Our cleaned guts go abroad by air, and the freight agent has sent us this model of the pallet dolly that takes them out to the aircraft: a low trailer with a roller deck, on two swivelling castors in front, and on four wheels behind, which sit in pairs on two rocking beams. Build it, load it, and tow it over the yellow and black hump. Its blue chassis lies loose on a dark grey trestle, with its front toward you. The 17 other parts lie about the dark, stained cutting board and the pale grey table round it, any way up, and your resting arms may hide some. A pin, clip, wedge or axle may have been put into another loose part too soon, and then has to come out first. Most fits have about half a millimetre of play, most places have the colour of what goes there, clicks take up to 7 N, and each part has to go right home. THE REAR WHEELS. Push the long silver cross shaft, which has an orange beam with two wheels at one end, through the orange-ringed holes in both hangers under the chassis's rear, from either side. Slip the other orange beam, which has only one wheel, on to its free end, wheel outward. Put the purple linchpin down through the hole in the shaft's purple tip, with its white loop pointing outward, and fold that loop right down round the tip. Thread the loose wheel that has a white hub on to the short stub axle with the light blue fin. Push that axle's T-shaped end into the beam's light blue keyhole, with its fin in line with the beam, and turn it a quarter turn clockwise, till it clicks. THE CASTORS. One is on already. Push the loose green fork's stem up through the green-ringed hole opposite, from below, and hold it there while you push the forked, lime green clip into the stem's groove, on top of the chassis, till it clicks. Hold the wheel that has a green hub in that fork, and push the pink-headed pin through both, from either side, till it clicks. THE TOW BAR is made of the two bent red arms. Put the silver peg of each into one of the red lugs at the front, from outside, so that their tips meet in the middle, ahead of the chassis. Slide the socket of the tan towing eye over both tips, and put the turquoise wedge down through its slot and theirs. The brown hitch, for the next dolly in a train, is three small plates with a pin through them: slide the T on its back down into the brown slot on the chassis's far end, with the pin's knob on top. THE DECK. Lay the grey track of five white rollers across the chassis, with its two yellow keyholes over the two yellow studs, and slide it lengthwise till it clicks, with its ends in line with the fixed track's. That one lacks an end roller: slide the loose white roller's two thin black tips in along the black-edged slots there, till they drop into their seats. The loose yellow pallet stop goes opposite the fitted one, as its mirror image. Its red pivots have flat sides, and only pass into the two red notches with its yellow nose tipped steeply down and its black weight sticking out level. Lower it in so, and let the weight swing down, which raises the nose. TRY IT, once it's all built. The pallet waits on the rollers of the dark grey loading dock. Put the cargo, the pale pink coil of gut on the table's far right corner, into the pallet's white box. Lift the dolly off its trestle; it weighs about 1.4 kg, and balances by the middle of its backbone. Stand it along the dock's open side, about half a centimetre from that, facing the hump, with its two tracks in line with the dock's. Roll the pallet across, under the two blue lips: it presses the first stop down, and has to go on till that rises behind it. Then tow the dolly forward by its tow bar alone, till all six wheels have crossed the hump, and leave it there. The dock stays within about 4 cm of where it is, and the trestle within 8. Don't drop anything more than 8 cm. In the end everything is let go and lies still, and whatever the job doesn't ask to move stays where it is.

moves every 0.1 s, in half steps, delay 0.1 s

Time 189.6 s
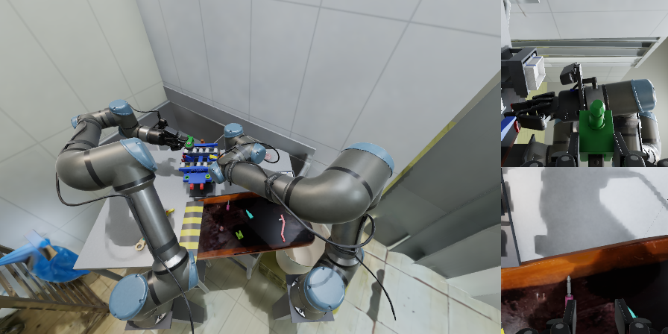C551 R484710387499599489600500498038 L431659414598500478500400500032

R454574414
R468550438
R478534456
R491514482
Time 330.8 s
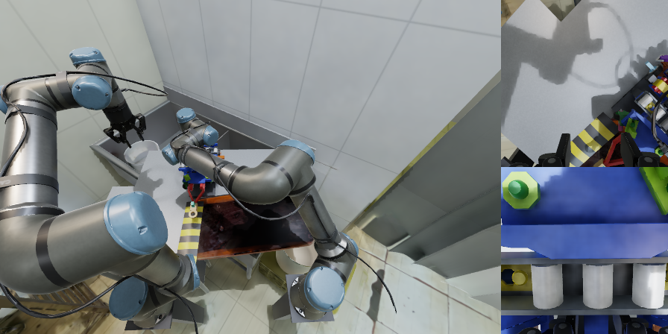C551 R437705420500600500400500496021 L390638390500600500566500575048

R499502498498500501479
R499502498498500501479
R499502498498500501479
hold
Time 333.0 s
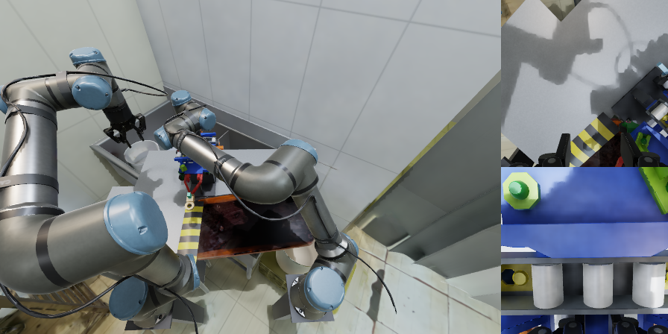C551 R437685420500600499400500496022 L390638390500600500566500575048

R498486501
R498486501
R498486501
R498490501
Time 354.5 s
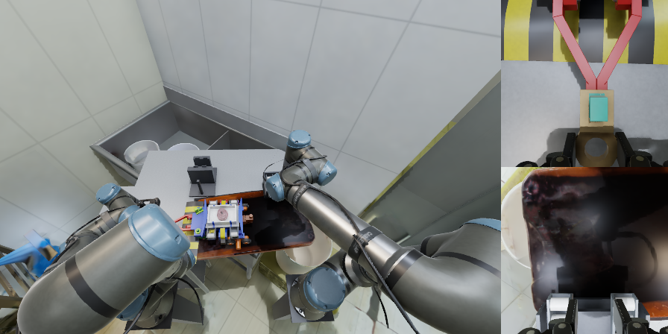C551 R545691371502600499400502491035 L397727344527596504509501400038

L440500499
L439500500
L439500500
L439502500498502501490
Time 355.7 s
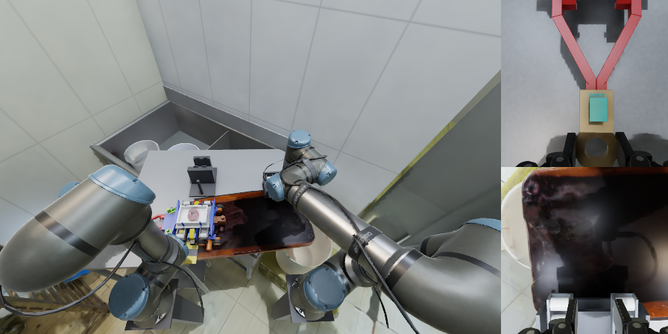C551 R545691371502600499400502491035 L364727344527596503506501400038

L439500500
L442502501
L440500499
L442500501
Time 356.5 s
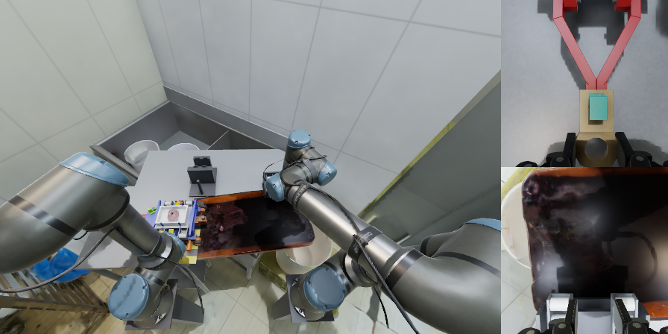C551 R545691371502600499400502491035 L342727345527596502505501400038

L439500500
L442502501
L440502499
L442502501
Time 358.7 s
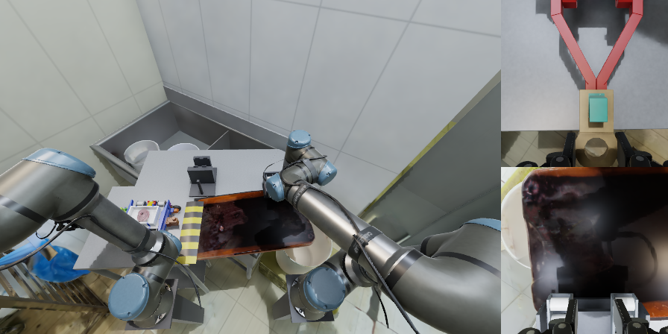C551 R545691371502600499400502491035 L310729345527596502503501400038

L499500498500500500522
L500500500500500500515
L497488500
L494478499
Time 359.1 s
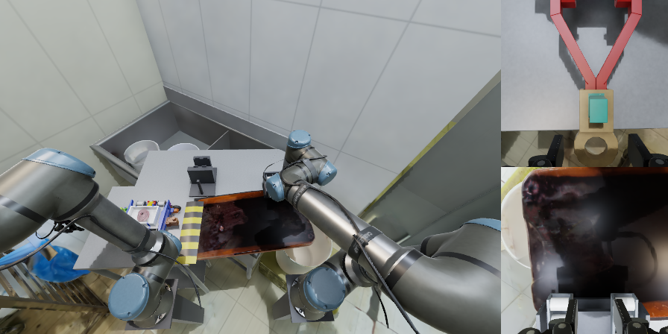C551 R545691371502600499400502491035 L310728345527596502503501400060

L487456500
L483444498
L480434498
L482436497
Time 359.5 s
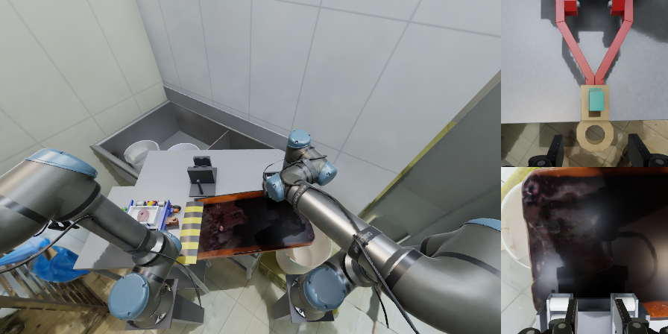C551 R545691371502600499400502491035 L307720345528596502503501400060

L484448500
L489460499
L494480499
L496490498
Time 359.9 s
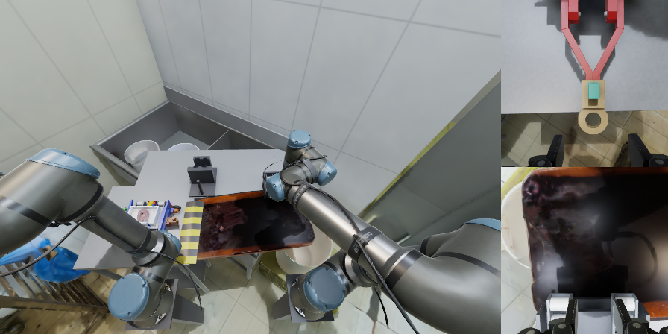C551 R545691371502600499400502491035 L305712345527596502503501400060

hold
hold
hold
hold
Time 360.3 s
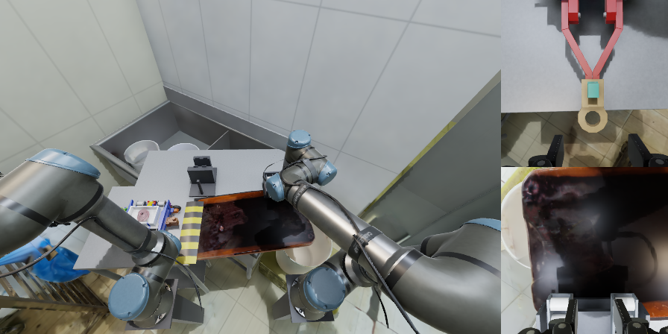C551 R545691371502600499400502491035 L305712345527596502503501400060

hold
hold
hold
hold
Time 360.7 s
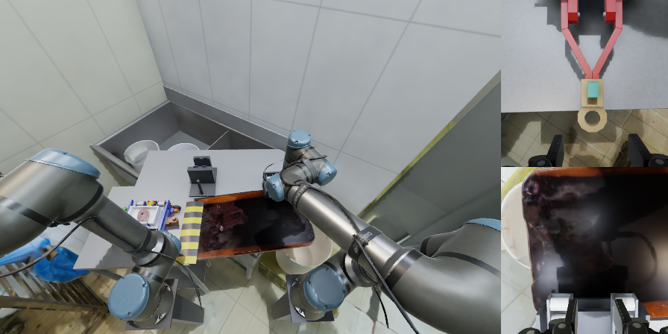C551 R545691371502600499400502491035 L305712345527596502503501400060

hold
hold
hold
hold
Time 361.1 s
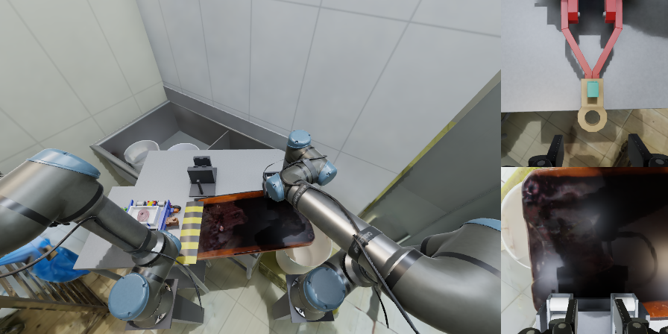C551 R545691371502600499400502491035 L305712345527596502503501400060

done
